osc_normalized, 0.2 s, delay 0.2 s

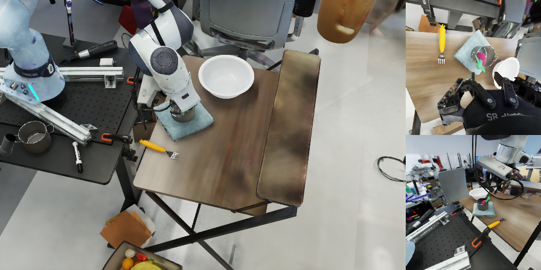R 521 2 182, 0 39 -92, -5 92 39, 55. Camera 791 -800 1220, -14 55 -83, 96 26 1

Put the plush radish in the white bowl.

[0.018, -0.028, -0.018, 0.096, 0.033, 0.183, -0.13]
